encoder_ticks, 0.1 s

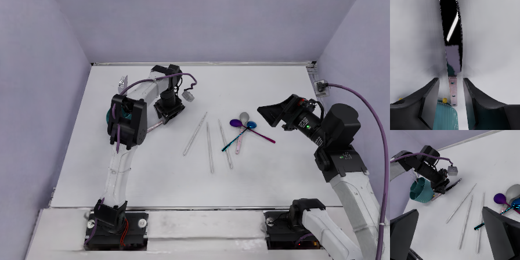R joints 3 45 41 -6 -28 32, 284 -193 287, 84 52 -16, 33 -73 -60, 90. L joints -20 141 121 -70 0 32, 426 172 18, -1 1 -100, -79 -61 0, 36. Camera -110 43 857, 50 -1 -87, -1 -100 0
2086,2558,2510,1985,1733,2417,90,1817,3653,3423,1251,2043,2413,36

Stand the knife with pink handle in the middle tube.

2086,2558,2510,1985,1733,2417,90,1818,3654,3406,1264,2044,2418,36
